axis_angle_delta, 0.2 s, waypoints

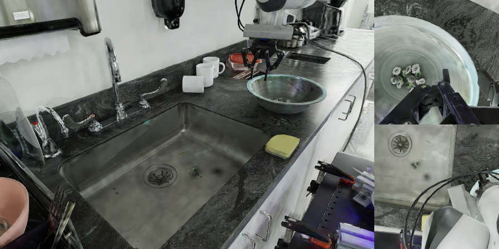R 454 -200 274, 3 2 -100, 97 26 4, 40. Camera 193 590 572, 50 -69 -52, -82 -57 -3

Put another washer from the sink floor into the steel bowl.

position: 0.8 4.8 -0.1; rotation: -0.47 0.66 -0.59 2.4; gripper: 4.0
